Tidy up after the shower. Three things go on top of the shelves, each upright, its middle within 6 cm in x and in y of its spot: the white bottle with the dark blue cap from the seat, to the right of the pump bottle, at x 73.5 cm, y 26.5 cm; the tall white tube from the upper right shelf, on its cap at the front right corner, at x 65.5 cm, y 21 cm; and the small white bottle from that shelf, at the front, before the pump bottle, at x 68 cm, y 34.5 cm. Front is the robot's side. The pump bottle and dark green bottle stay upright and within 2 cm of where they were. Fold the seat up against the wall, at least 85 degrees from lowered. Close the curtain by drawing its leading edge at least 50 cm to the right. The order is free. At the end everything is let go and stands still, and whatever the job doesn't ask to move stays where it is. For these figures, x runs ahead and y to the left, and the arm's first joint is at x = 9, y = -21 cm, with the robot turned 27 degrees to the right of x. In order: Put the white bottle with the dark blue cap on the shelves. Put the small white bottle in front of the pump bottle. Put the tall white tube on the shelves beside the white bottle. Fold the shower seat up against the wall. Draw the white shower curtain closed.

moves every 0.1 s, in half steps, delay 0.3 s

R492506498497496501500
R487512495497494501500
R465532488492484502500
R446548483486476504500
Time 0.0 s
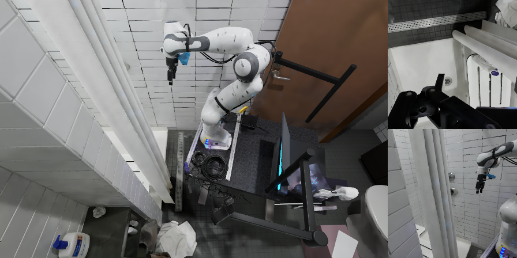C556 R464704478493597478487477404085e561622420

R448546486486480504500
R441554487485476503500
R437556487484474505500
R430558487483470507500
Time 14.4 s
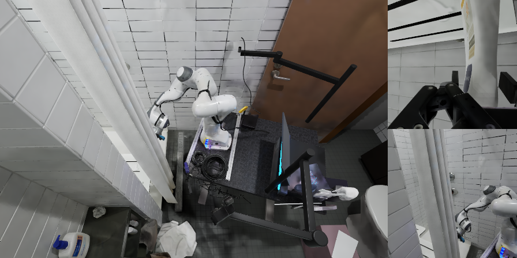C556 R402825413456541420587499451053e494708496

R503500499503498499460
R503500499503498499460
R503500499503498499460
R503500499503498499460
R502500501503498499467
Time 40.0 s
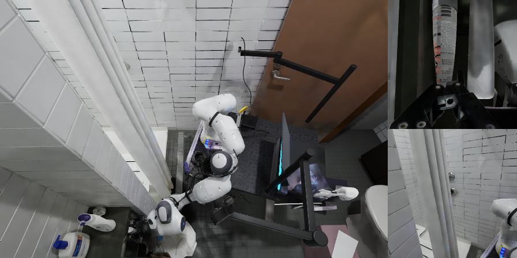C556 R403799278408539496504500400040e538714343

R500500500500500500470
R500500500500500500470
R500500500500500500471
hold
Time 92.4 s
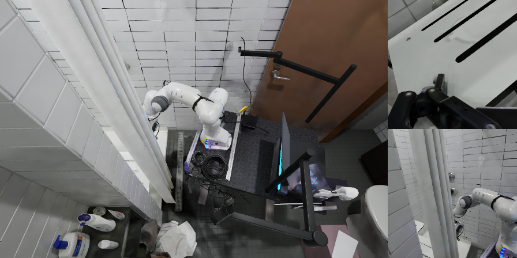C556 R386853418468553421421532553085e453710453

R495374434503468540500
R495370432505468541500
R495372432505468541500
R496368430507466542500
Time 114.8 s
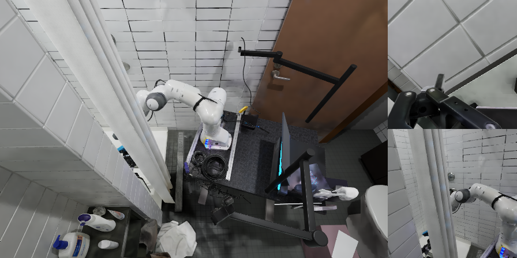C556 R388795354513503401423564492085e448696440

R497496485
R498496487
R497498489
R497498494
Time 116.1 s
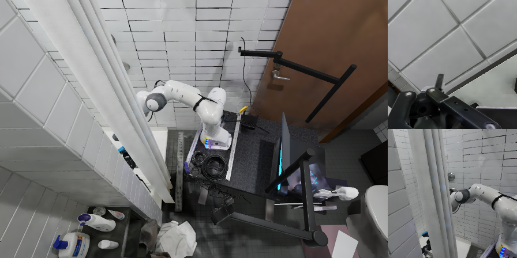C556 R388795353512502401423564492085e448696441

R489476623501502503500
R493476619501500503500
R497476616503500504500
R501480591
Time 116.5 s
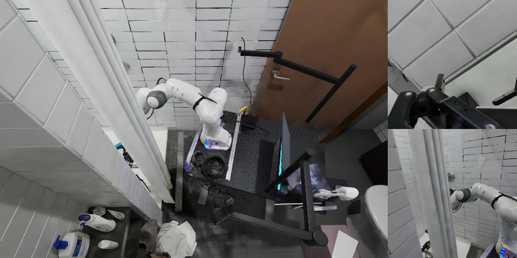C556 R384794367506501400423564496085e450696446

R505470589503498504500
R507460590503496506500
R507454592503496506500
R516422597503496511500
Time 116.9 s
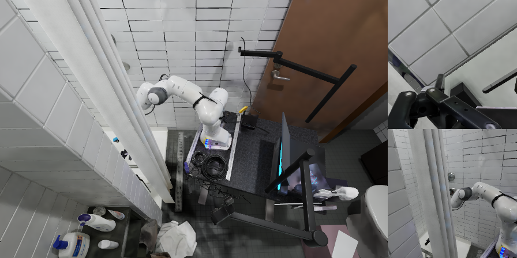C556 R382792380503501400422563499085e452694452

R524394599504494514500
R536366594507494517500
R546348588508492520500
R548384564508492515500
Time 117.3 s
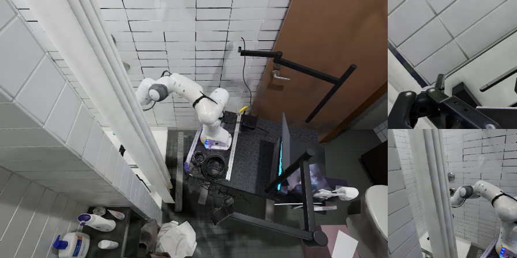C556 R380784390502501400420560499085e454688456

R553382558509492516500
R558380558508494518500
R561370560508494518495
R563364565508496520495
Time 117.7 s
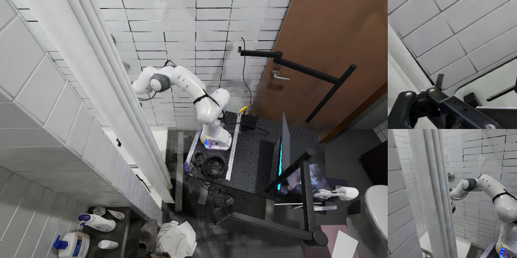C556 R382766400503503400416554499085e459674460

R562372562508498518482
R560384557508498515486
R561394551508498515473
R560398545508498515483
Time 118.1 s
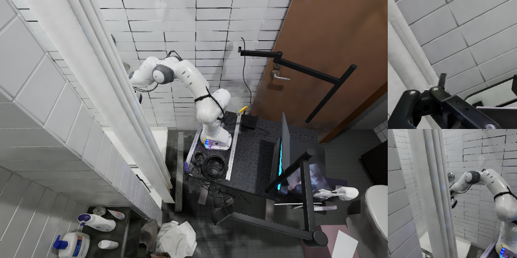C556 R386748407503504400411546499077e465660460

R564386545508498518485
R568374547508498520492
R576358549509500521500
R580346549510502524500
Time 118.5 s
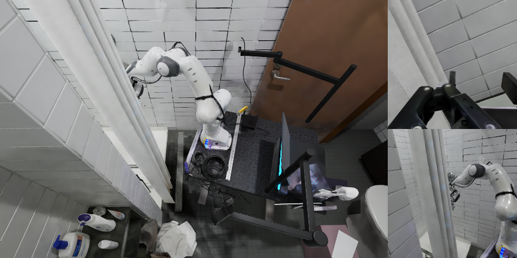C556 R390733412503506400409540500051e474647458

R586342543510504524500
R589340538510504524500
R590340530509506525500
R589342525509508525500
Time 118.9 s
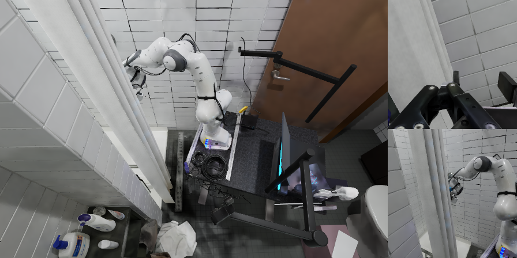C556 R397713418502509400405531500051e485635454

R592344519507508524500
R593346518506508526500
R594348514506510526500
R595350512506510526500
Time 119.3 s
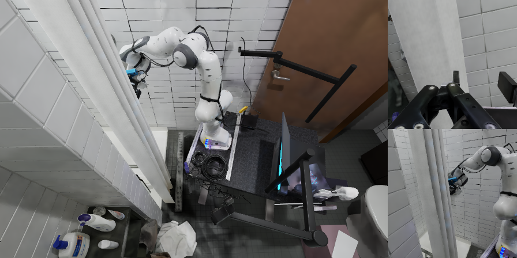C556 R407690421500512401402521502051e499623444

R590362509506510526500
R587374508507510524500
R568406504506508519500
R554432504501508514500
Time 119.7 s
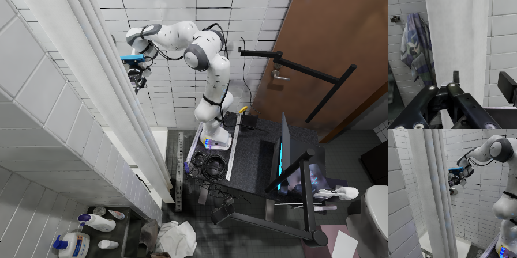C556 R418668423496515401401509505051e513617433

R537462504500506509500
R524480506498504504500
R516488508
R513490509
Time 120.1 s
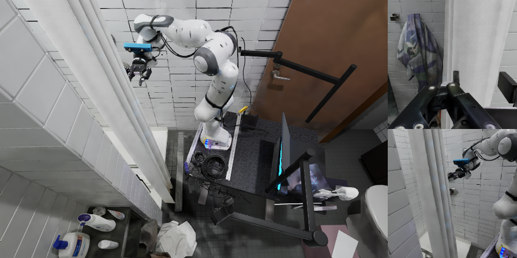C556 R425657422492518402400501509051e522615425

R512488511
R512488511
R513488509
R510490507
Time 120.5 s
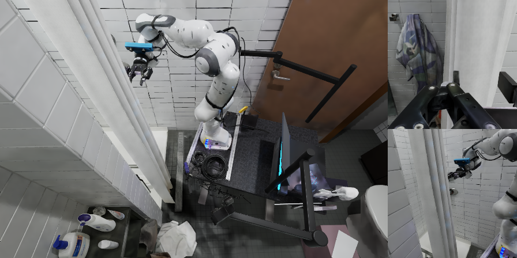C556 R426657422491517402400501509051e523615423

R506494501
R504498497
hold
hold
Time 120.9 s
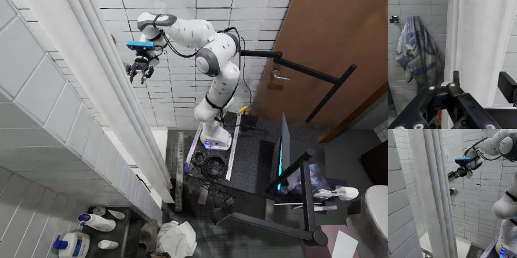C556 R427655424490516402400501510051e523615423

hold
hold
hold
hold
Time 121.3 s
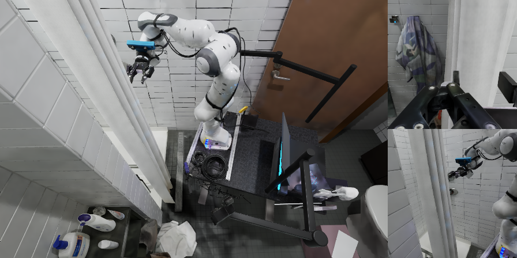C556 R428655423490516402400500510051e524615423

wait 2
R496500491
R495502479
R493502458502500501490
R492504446502500501490
R491506448504502500492
R490506451
R490506459504504500500
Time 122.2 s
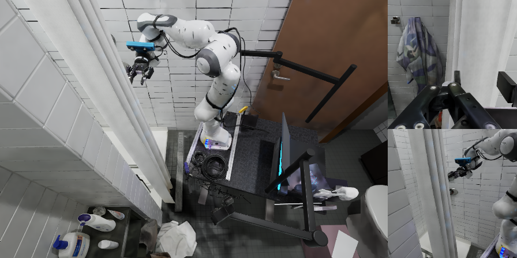C556 R427655419492515401400500508040e524615421

R491504466503504499500
R492506477504506497500
R492506482504506497495
R491504484502506496495
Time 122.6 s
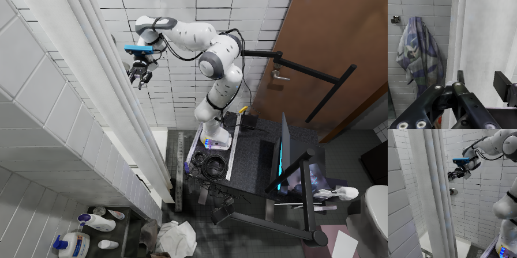C556 R427655412493516402400499507040e526615418

R490502481502506496500
R490502481502504496500
R490504481502504496500
R490502481503504495500
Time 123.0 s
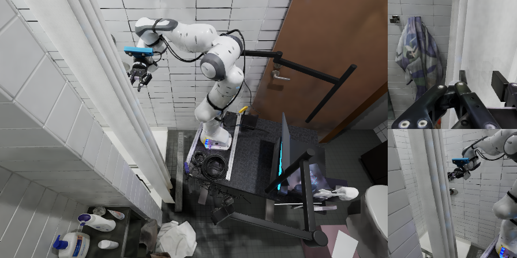C556 R427655410492516402400498508035e527615417

R489502487503506495466
R490502493505506496466
R491502495503506495469
R490502497503504495478
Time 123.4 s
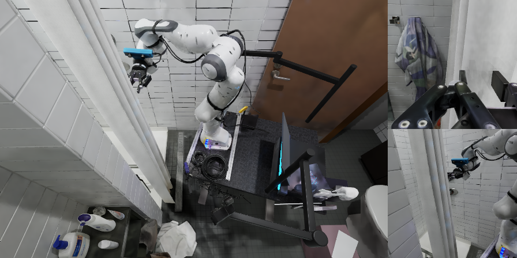C556 R427655408493516401400498507032e528615416

R492502498503504495487
R493502496503504495495
R493502496503504495500
R493502496
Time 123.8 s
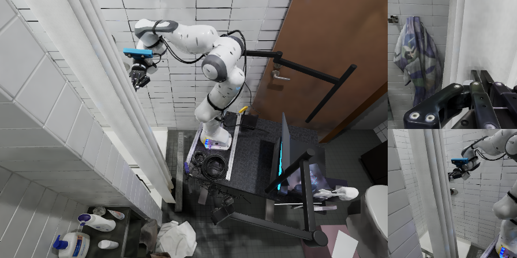C556 R426655408492516402400498508005e528615415

R496502495
R497502496
R500500496
hold
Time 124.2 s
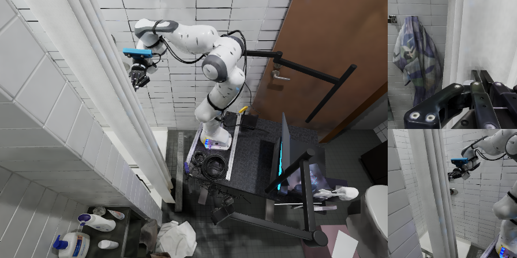C556 R426656408491517402400499509005e529615415

hold
hold
R502500496
hold
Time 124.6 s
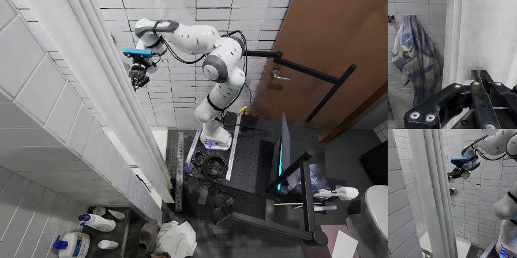C556 R426656408490518402401500510005e529615415

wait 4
R501500503
R501500507
R498500524500504500496
R497500544502506501496
R497500573502516501496
R496500602503522499496
R498500597503520499496
R502500603503524499496
R502500607503526499496
R501500605503526499496
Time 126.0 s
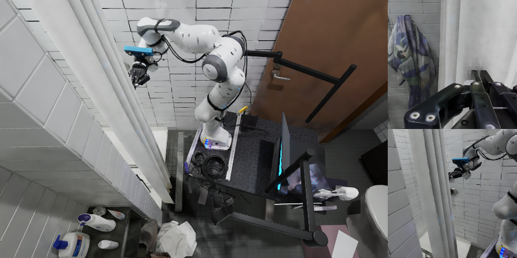C556 R425656415483518403402500518005e529615415

R503500613503530499496
R505500618503532499496
R505500614503532499496
R506500616503534499496
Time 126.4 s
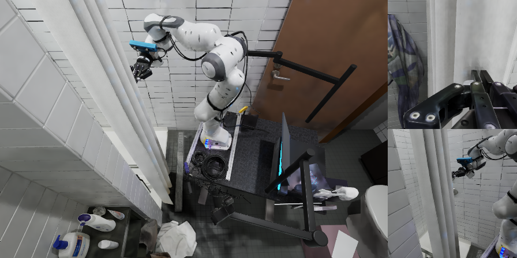C556 R424656426471518406404500529005e530615416

R505500618503536499496
R506500612503534499496
R505500614501538498496
R505500618500540500496
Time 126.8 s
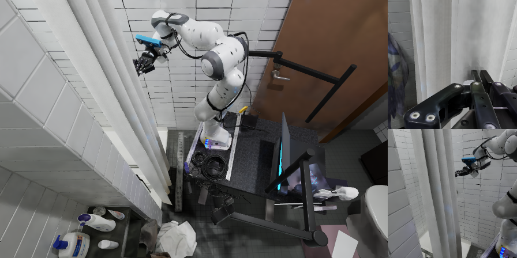C556 R424656440458518411410500543005e530615417

R503500613500538500496
R504500616500540500496
R505500618500540500496
R505500614500538500496
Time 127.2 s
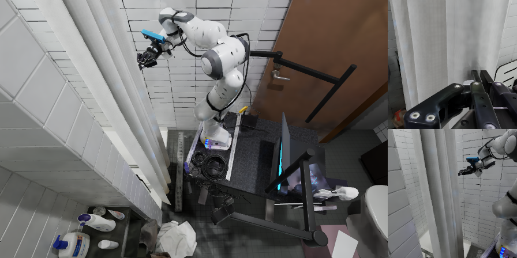C556 R424656454444519419418500557005e531615417

R506500616500536500496
R506500621500536500496
R506500616500534500496
R506500621500532500496
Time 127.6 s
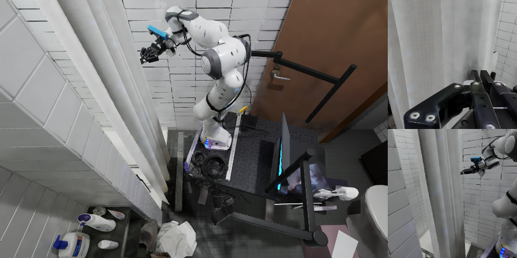C556 R424656467432519429428500569005e532615417

R505500627498532499496
R503500626498530499496
R502500632498528499496
R501500639498528499496
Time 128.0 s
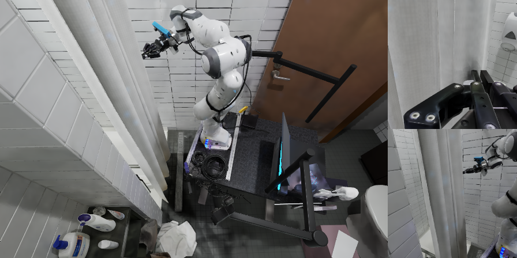C556 R424656478422519440438499579005e532615417

R500500636496528498496
R500500640496530498496
R502500646496530498496
R502500637496528498496
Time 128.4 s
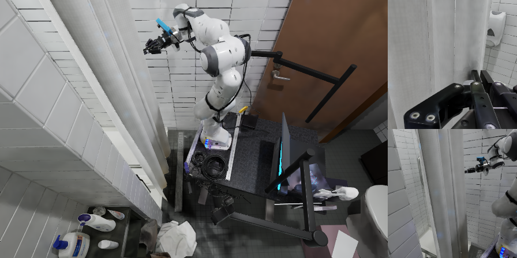C556 R424656491416519449448498585005e530615420

R504500641496530498496
R504500645495532497496
R504500629495528497496
R505500632495530497496
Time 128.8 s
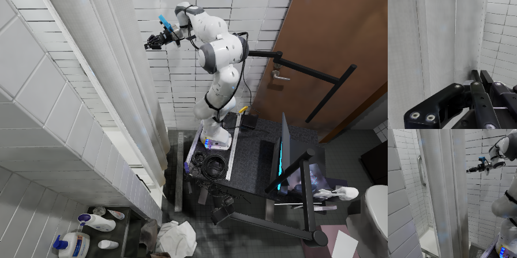C556 R424656504411519458457497590004e529615424

R505500639496532498496
R508500622496528498496
R509500623496528500496
R509500623494528499496
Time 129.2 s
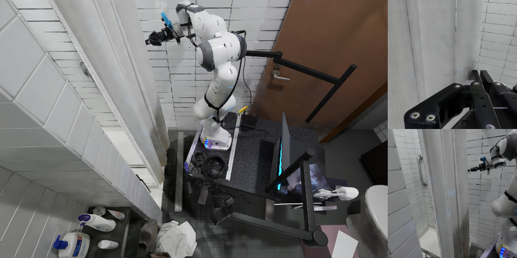C556 R423656515407519468467498594004e527615428

R509500623494528499496
R511500608494524499496
R512500601494524499496
R513500595494522499496
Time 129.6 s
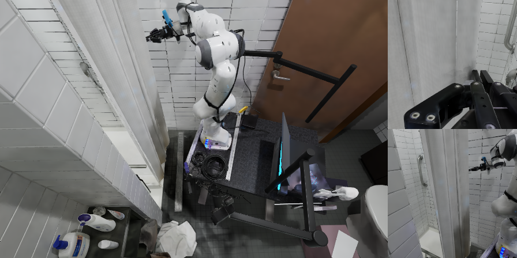C556 R423656525405519475474497597005e526615431

R514500593494522499496
R514500589494522499496
R513500586494520499496
R513500582494520499495
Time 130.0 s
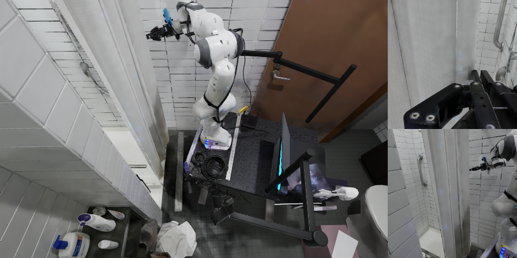C556 R422656530404519480479498598005e525615433

R514500580496518500494
R516500581496518500494
R515500578496518498494
R515500574496516498494
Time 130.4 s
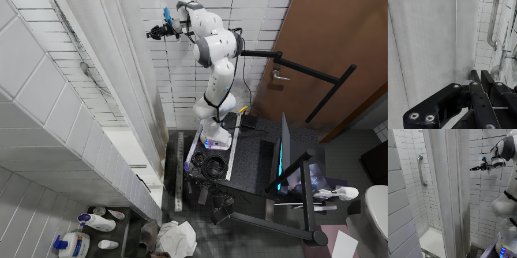C556 R422656534403519483482498598007e525615434

R516500568496516498494
R515500565496514498493
R515500562496514498493
R515500560498514499493
